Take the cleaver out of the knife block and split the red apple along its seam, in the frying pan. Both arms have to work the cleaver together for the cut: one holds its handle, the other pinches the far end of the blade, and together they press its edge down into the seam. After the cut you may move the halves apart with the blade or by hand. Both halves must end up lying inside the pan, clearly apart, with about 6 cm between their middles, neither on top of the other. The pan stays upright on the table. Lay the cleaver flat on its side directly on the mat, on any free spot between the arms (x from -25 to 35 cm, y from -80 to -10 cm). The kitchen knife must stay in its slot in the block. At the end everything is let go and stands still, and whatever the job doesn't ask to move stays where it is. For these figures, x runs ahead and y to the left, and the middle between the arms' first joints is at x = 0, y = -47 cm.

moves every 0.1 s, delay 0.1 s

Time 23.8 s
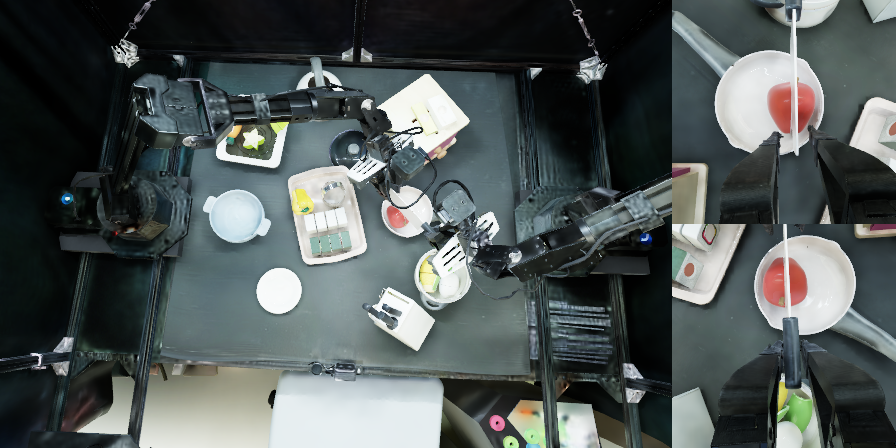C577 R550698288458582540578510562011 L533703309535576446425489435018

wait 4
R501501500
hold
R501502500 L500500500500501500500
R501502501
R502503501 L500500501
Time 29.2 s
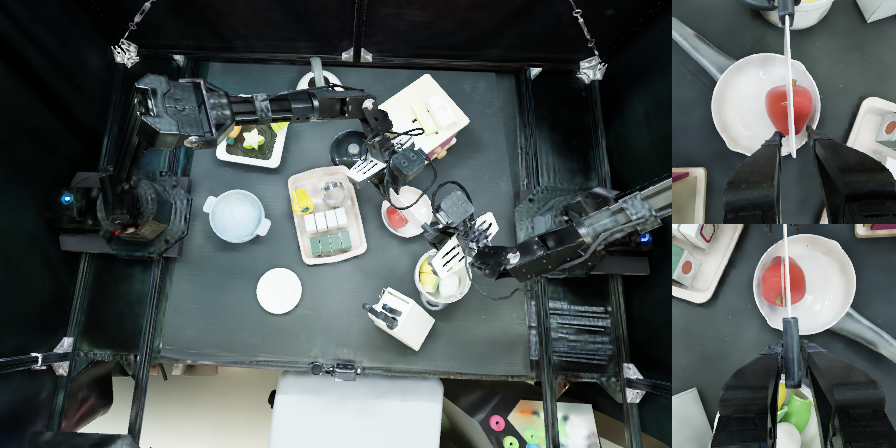C577 R550699288459582541578508562011 L533703308534576445423489437016

R498503499
R500500500
hold
hold
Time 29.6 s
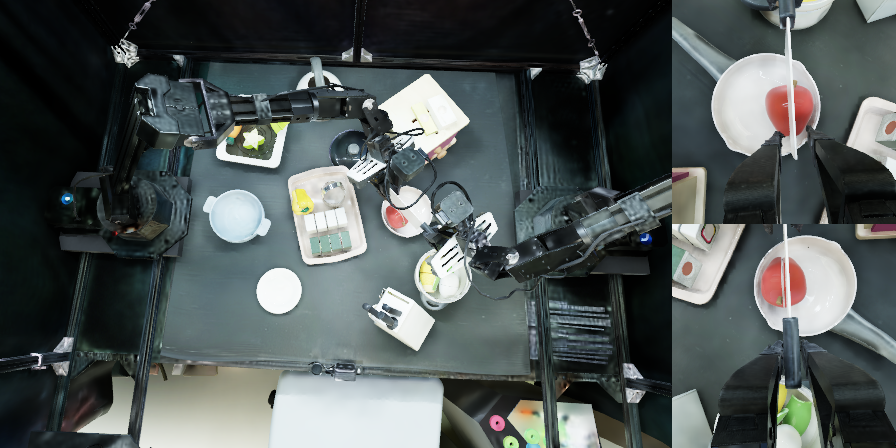C577 R549699288459581541578508562011 L533703308534576445423489437016

hold
R500499500
R499497500
R499497499
R498498499
R497498498
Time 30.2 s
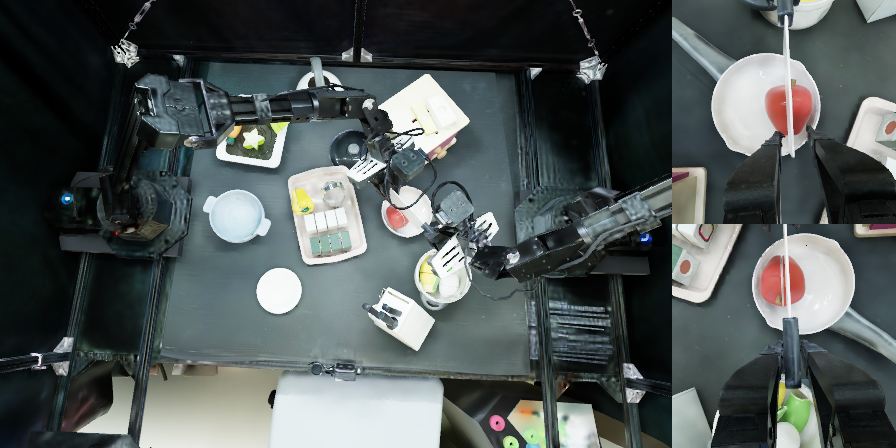C577 R550699288460582541578508562011 L533703308534576445423489437016

R495498497
R496498498
R496498499
R497498499
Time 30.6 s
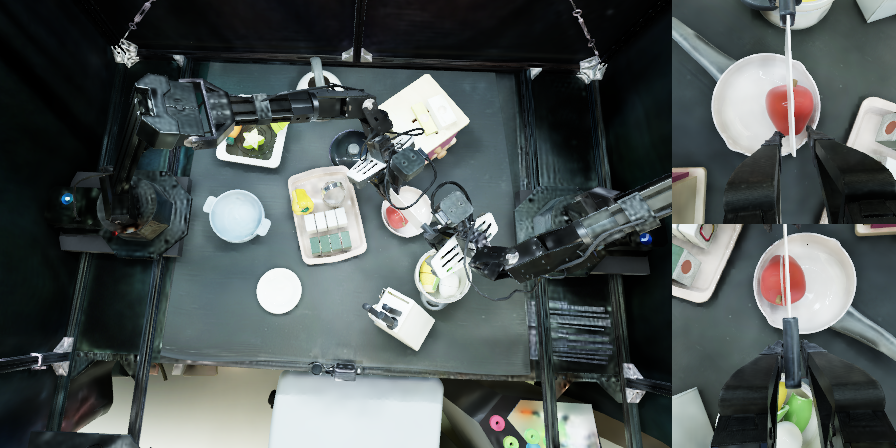C577 R549699287460582540578508562011 L533703308534576445423489437016

R497498499
R497499499
R497498499
R498499500
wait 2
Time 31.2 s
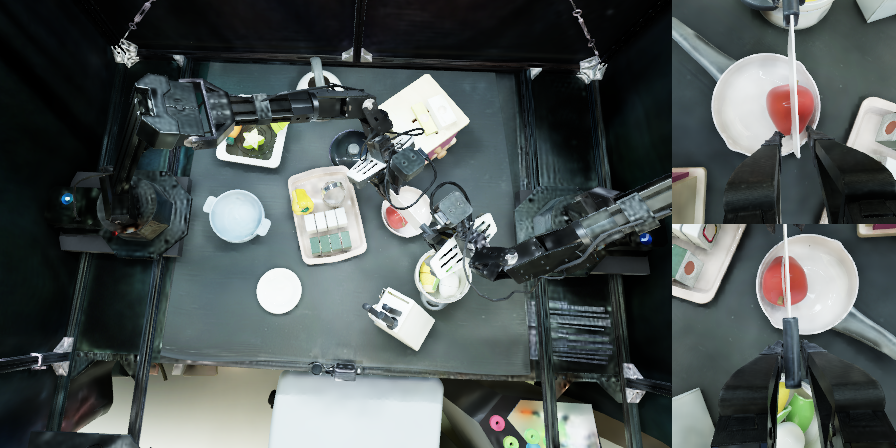C577 R549699287459582540578508562011 L533703308534576445423489437016

hold
R499499499
R498499498
R498500498
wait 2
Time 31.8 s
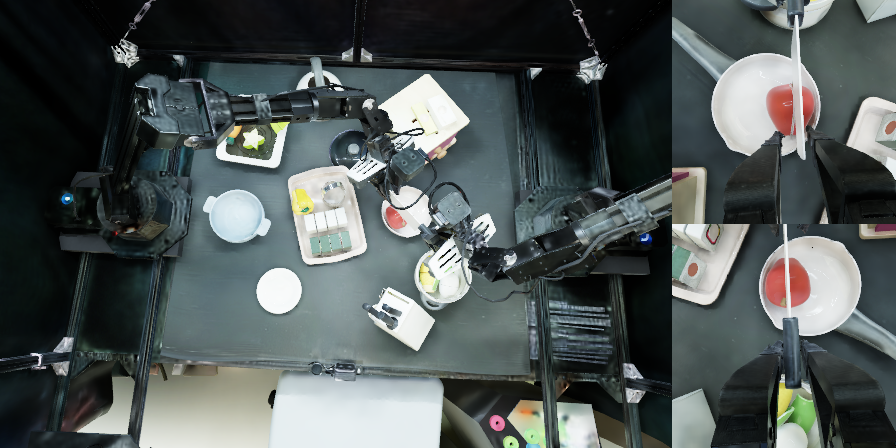C577 R548699287459582541578508562011 L533703308534576445423489437016

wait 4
R500501499
R500502499
R500502500
hold
R501502501
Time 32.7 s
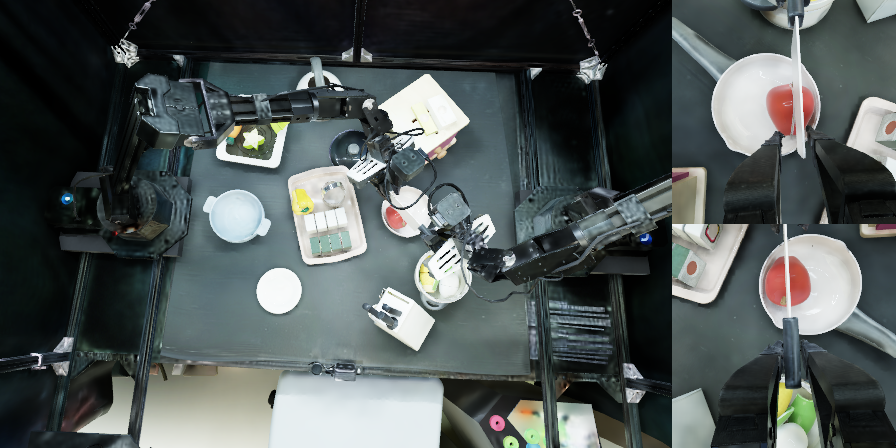C577 R548699287459582541578508562011 L533703308534576445423489437016

R501503501
R501503500
R501504501
R501504501
R502503501
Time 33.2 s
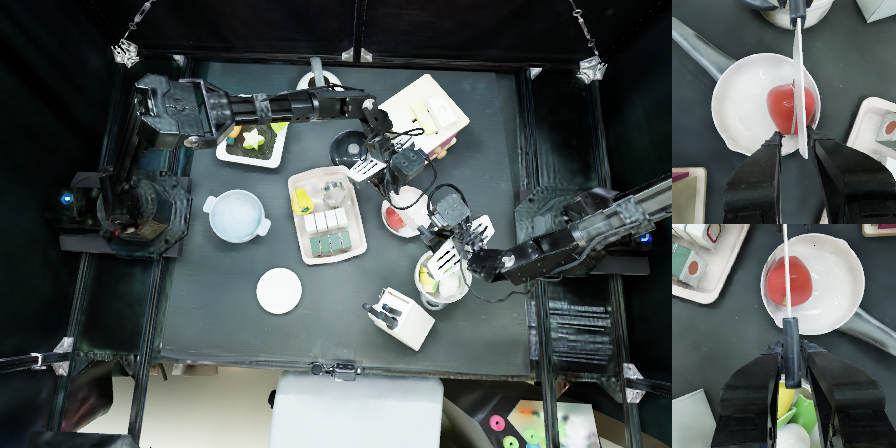C577 R548700286459582540578509562011 L533703308534576445423489437016

R502502501
R502502501
R502502502
R502502501
R502501501
R502501502
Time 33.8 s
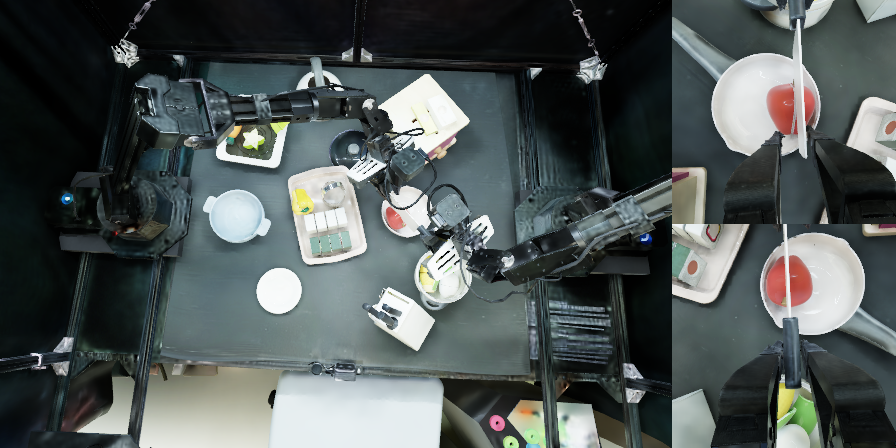C577 R548700286459582541578508562011 L533703308534576445423489437016

R501501501
hold
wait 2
L498500500502501500500
L495500500504502500500
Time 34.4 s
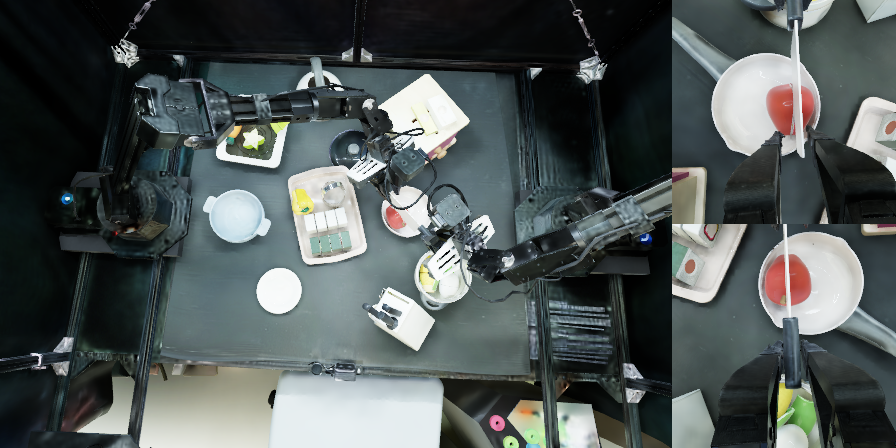C577 R548700287459582541578508562011 L533703308534576445423489437016

L495500500503502500485
L497498498502501500485
L498496498501501499495
L499495498
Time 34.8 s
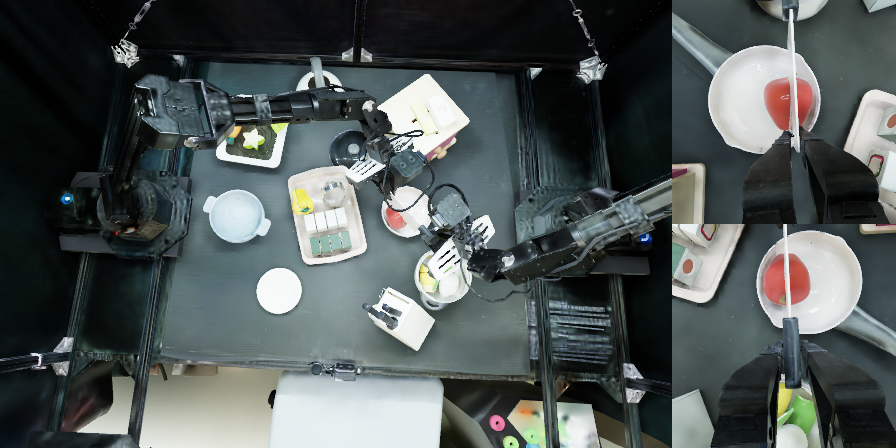C577 R548700287460582541579508561011 L532704309532578446422490438002

L499495499
L499495498
R500501500 L500497500
R501503501 L501499500
R503505503500499500490 L503501501500499500499
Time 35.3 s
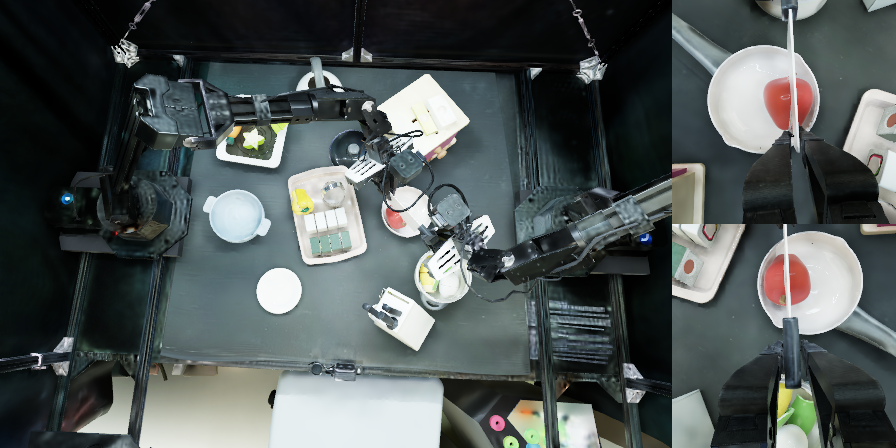C577 R548700287459582541578508562011 L531704309532578447422490438001

R505506504499498500490 L504504502499498500499
R506506504499498500490 L505504502498497499499
R506508504500497498490 L505507502499496498499
R507509505501497496490 L504509502499496497499
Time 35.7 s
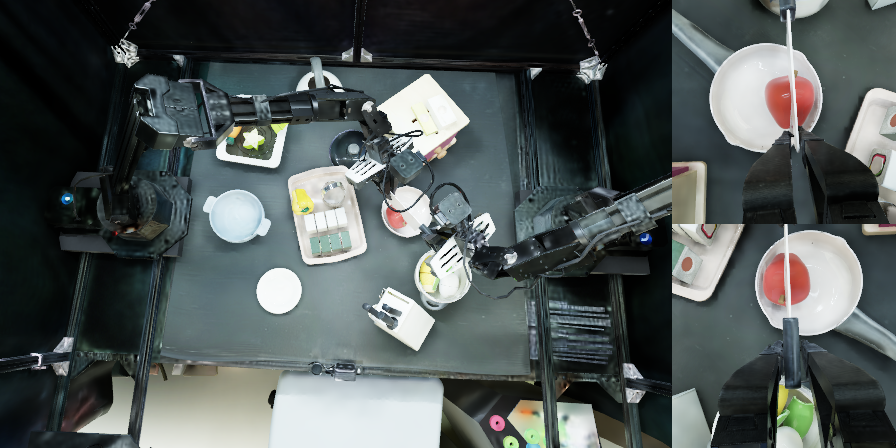C577 R549702288458582539577509564012 L532705309533578448423491437002

R506508504501497496490 L504508501500496496499
R504508503502497496490 L502508501501496496499
R503508503503496495490 L501507501502495496499
R502508503504496496490 L501507500503495496499
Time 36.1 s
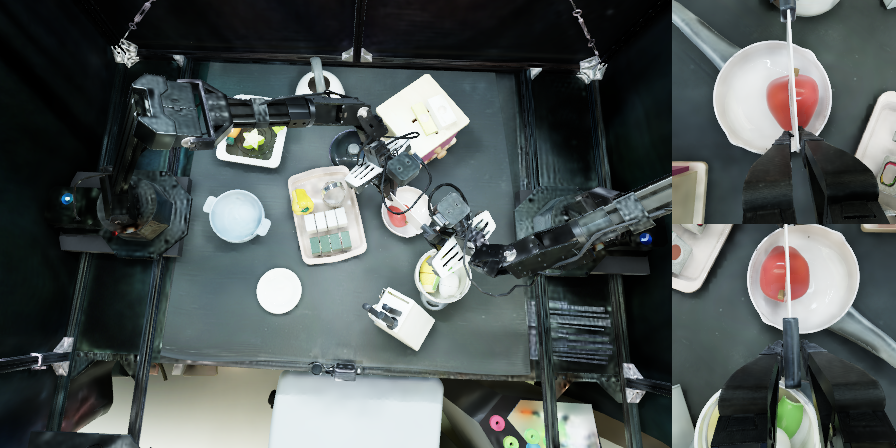C577 R551704288460583539574505567012 L533708309539577450425495434002

R503509503504496496490 L500507500503495496499
R502509502504496496490 L500507500504495496499
R502508502504497496490 L500507499503496496499
R502508501503497497490 L500507499503497497499
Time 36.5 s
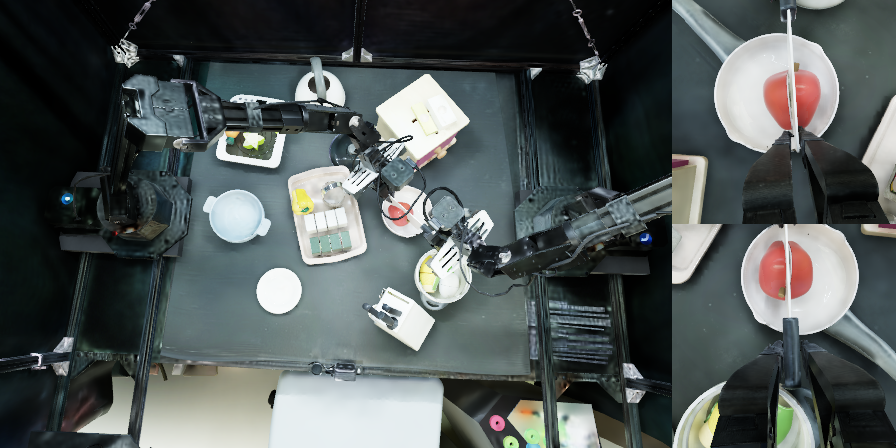C577 R551707289462583540571498570011 L532710310545577455429501430001

R502509501503498497490 L500507499502497498499
R502507501502498498490 L500505498
R502504501 L501503499
R503502501 L502501500
